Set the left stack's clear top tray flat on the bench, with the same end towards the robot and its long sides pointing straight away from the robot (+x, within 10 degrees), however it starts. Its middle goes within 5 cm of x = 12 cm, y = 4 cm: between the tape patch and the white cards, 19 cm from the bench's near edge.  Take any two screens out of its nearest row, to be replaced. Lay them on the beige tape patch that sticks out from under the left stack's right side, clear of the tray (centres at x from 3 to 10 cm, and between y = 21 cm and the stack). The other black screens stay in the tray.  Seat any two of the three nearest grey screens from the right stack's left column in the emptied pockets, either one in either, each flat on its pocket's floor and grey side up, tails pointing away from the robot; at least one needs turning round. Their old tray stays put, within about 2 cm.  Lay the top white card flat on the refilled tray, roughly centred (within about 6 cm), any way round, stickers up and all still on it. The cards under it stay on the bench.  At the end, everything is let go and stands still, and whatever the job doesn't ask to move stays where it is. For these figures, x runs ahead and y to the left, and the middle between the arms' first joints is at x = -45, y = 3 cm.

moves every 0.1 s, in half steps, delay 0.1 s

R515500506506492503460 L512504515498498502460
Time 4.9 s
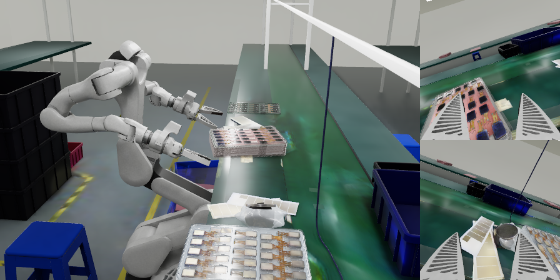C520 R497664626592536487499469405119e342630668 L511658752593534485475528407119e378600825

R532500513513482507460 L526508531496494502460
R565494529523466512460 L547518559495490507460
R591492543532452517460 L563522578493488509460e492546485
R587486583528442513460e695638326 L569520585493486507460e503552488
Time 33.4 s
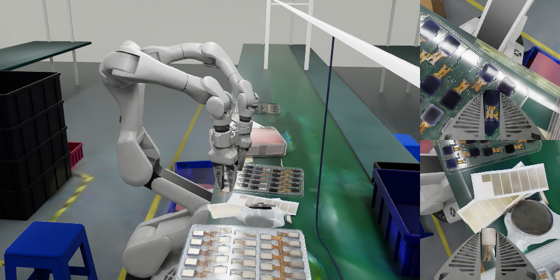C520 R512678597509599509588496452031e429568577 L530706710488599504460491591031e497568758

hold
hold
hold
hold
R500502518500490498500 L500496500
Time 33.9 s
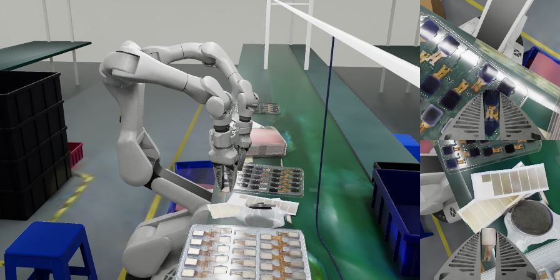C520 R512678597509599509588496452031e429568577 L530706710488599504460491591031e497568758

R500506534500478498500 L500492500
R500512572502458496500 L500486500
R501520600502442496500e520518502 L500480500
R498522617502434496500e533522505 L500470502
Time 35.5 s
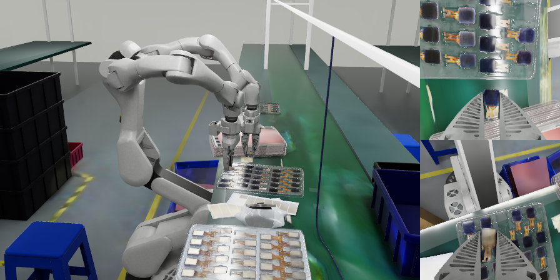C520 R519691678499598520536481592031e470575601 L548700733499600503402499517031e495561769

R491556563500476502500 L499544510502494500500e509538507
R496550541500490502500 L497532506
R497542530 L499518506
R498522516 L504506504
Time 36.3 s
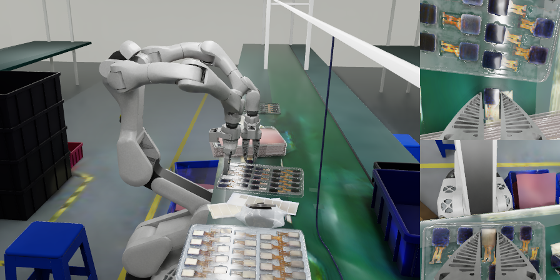C520 R518702691494598520521482596031e479584613 L549707735499600504401499511040e496568769

hold
hold
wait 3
L500496500
L500490500
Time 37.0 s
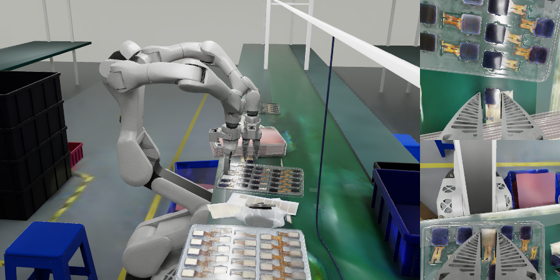C520 R518702691495598520521482596031e479584613 L549707735499600504401499511040e496567769

L502470500
L504450500
L506442501
L506442501
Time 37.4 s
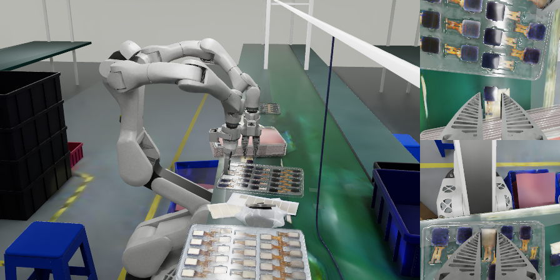C520 R518702691495598520521482596031e479584613 L548700735499600504401498512040e495564770

L504464502
L504486502
L500496502
hold
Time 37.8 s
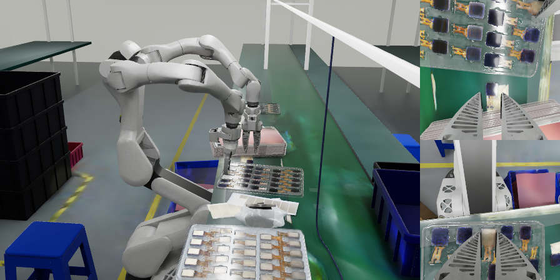C520 R518702691495598520521482596031e479584613 L549696735499600504401499512040e494561771

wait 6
R498500502
R496502504
R496504504
R496504504
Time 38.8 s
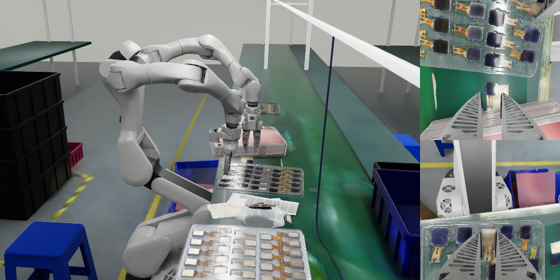C520 R518703692495598520521482596031e479584613 L549695735499600504401499511040e494560771

R496502502
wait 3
R498504500
R498508500
R498510500
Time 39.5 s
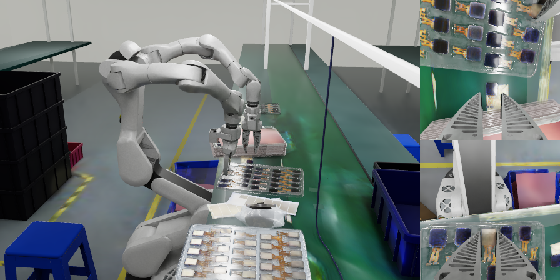C520 R518704692495598520521482596031e479585613 L549695735499600504401499511040e494560771

R498510498
R500508498
R500508498
R502508496
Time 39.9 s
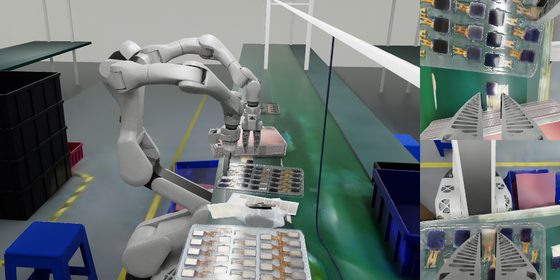C520 R518705693495598520521481596031e479585614 L549695735499600504401499511040e494560771

R501508494
R501508492
R499506492
R499504492
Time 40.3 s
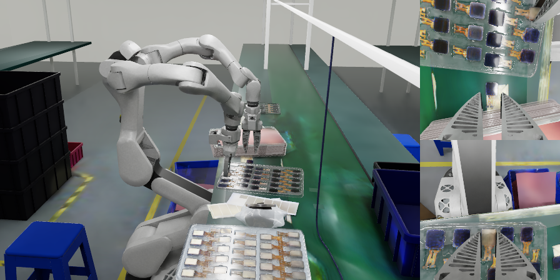C520 R518706692495598520521481596031e479586614 L549695735499600504401499511040e494560771

R497504490
R497504490
R497502490
R495502492
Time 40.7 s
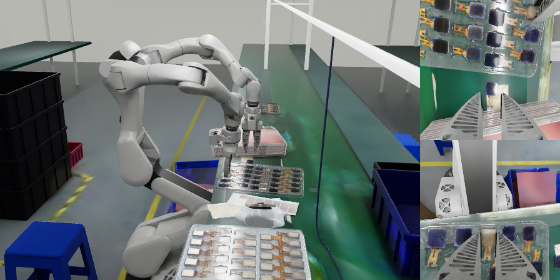C520 R518706691495598520521481596031e479586613 L549695735499600504401499511040e494560771

R495502494
R496502496
R498502496
R498502496
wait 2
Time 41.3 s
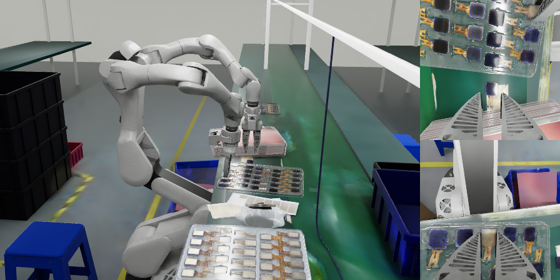C520 R518706691495598520521481596031e478586613 L549695735499600504401499511040e494560771

R498500498500500500505
R500500498500500500505
hold
hold
hold
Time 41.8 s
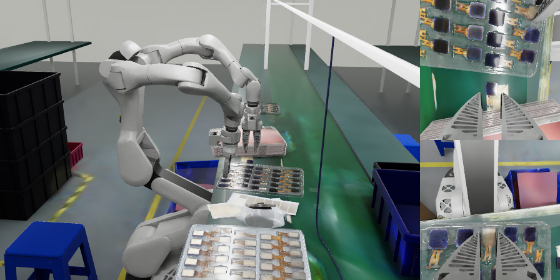C520 R518706691495598520521481596034e478586613 L549695735499600504401499511040e494560771

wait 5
R498496500
R498492500
R498486500
R498482500
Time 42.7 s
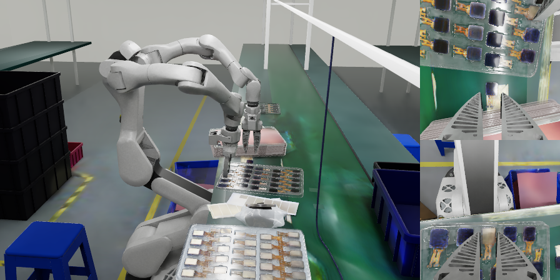C520 R518705690495598520521482596034e478585612 L549695735499600504401499511040e494560771

R498468502500500500506 L498500498500504500500
R500458502500500500506 L495500494500506500500
R494454458500500498500 L491500487500516500500
R482456411498498498500 L488498483500524500500
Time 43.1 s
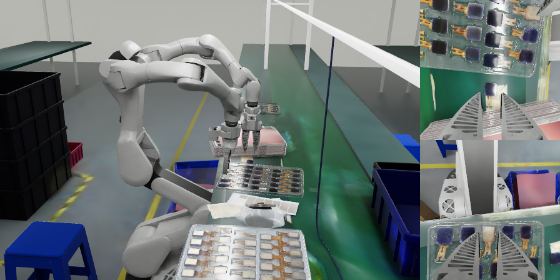C520 R517698688495598520520482596039e475581608 L548695734499600504401498515040e494560771

R479466378496498496500e436486412 L481498476498532500500
R480472369496498496500e426500409 L479496472498536500500
R474478366498500498500 L475496473498538500500
R473478364496500498500 L475496471498540500500
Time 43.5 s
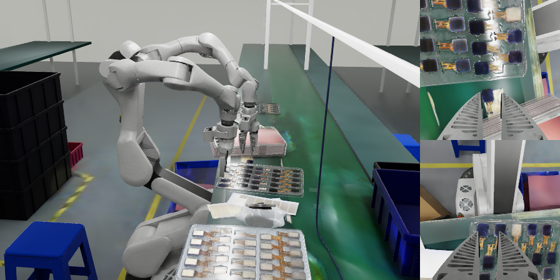C520 R511693661496599516518485597039e463579593 L543695730500600503407498538040e493558772

R476476366 L475496471498542500500
R478476368496500496500e411520443 L475496471500542500500
R477476366496500496500e410528451 L474496469500540502500
R474480368498500498500 L473498469498540502500e500500502
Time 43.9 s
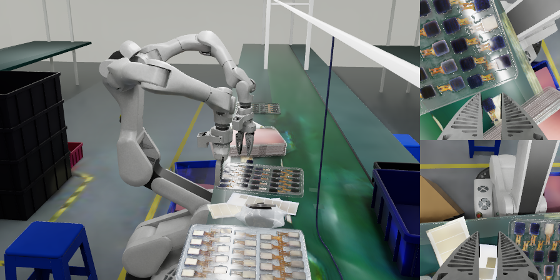C520 R506689633497599512516489598039e446580582 L538694725500600503421498562040e493556772

R475480364496500496500 L473498471498540502500e501502506
R475480364 L471498469498540502500
R476480366496500496500 L471500469498542502500
R475480364 L469500469498542502500
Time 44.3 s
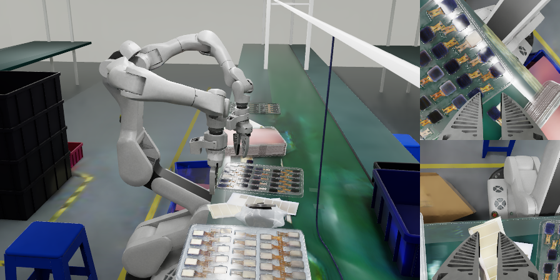C520 R500686605498600508514493599039e433584576 L533694719500600502441498581040e492555771

R476478366498500498500 L471498471500540500500
R476480366496498496500 L471498471500540500500
R472482368496498496500 L473498471498542502500
R472480370496500498500 L473498469498542502500
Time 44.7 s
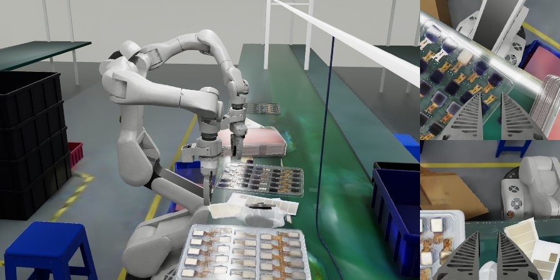C520 R492685579497600505512495599039e426584575 L527694715499600502466498594040e492554769

R496454354493498491500e486422500 L474498469498540500500
R499446339493498491500e484444500 L474498467498540500500
R498470371495498492500e488466499 L472498467498542500500
R496496406497500494500e492482499 L472498465498542500500
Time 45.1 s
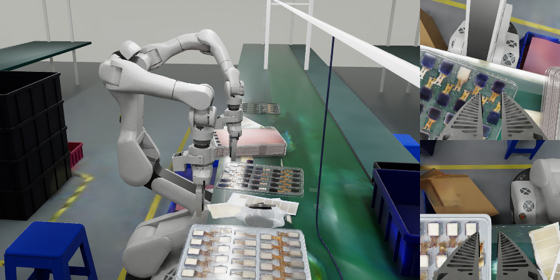C520 R489681556499600502511498599039e423577575 L522693710499600502493498600040e493554766

R505512457 L474504469498538502500
R511522491 L477512470498536502500e509518487
R504524500 L482524482498524502500e511526493
R502522502 L485536494500510502500
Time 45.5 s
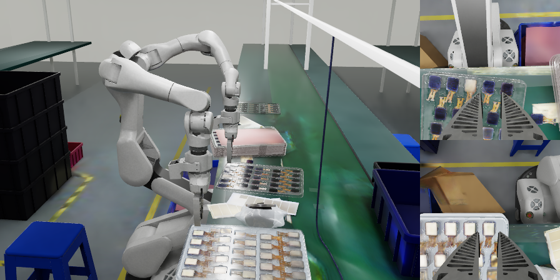C520 R489685550501600501511499599039e423576575 L519695705499600501516499599040e494556763

R506518501 L491536495
R506518503 L496534496
R504516502 L500526498
R506516501 L500522498
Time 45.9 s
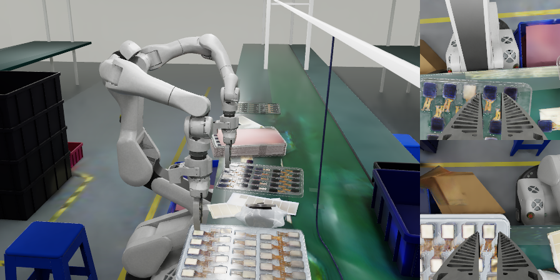C520 R489688550501600501511499599039e423577575 L518701705499600501517499599040e495559762

R506510501 L500512496
R504504502 L498506498
R506500501 L500504498
R506500501 L500504498
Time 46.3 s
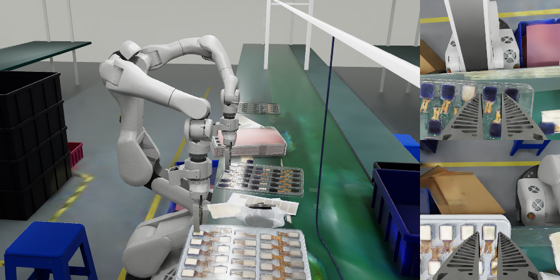C520 R489689550501600501511499599039e423578575 L518702705499600501517499599040e495560762

R506500501 L498504498
R506500501 L498504498
R506500501
hold
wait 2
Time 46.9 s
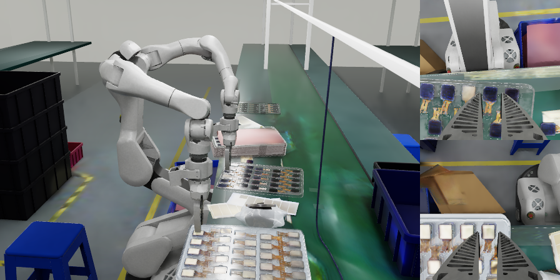C520 R490689550502600501511499599039e423578575 L518702705499600501517499599040e495561761

R498504500 L502504498500506500500
R496508500 L504508496500508500500
R496510498 L504508496500510500500
R496506498 L502504498500506500500
R496508498 L498506500
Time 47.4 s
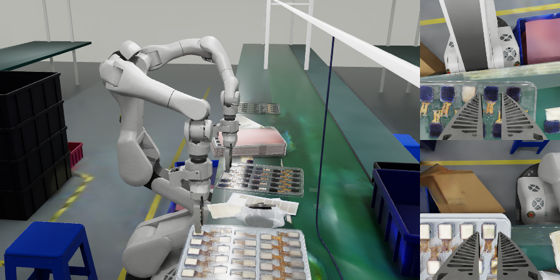C520 R490690550502600501511498599039e423578575 L519704704499600501522499598040e496562760

R496512498 L500508500
R496510500 L500506500
R496504500
hold
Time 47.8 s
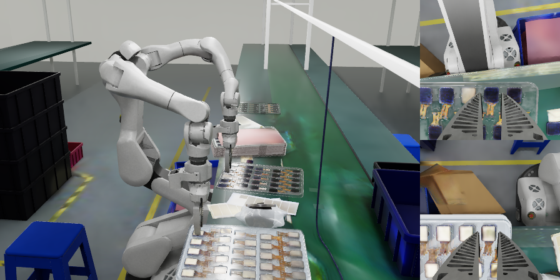C520 R489691550502600501511498599039e423579575 L518705704499600501522499597040e496562760

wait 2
R498506500 L502504500
R498510500 L500508500
R498510500 L500508502
R500506500 L500506500
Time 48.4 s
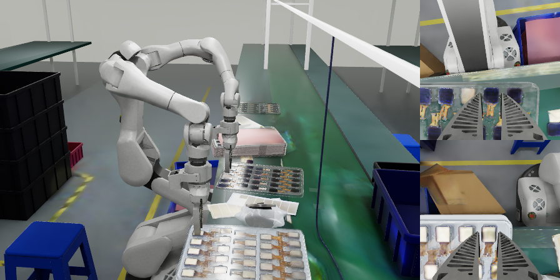C520 R489693550502600501511499599039e423579575 L519706704499600501523499597040e496563760

R500504500 L500504500
R502504500 L500504500
R502504500 L502504500
R500504498
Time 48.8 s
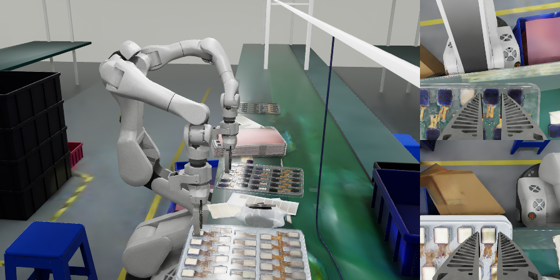C520 R489694550501600502511498599039e423579575 L518707704499600501523499597040e496564760

L502502500
R500504498 L502504500
R500504498498500500496 L502504500500500500495
L500502500500500500495
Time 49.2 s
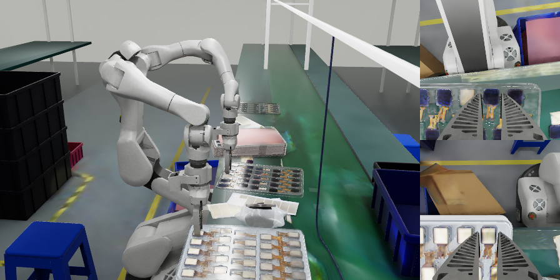C520 R489694550502600501511499599038e423580575 L519707704499600501523499597037e496564759

R500502502 L500502500
hold
R500502502500500502494 L500502500500500500493
R500502502500500502494 L500502500500500500493
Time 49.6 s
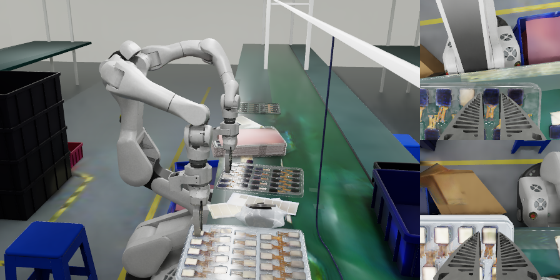C520 R489694550501600501511499599032e423580575 L519707704499600501523499597032e496564759

R498504498
L500500502
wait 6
R498498498 L500496500
R496494498 L500492500
R494488499 L498484500
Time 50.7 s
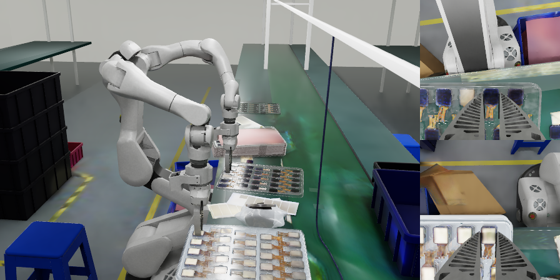C520 R489694550501600501511499599031e424579575 L519707704499600501523499597031e496564760

R494482499 L500478500
R496478498 L500464500
R498476500 L498452498
R510470515 L510456515500472500500
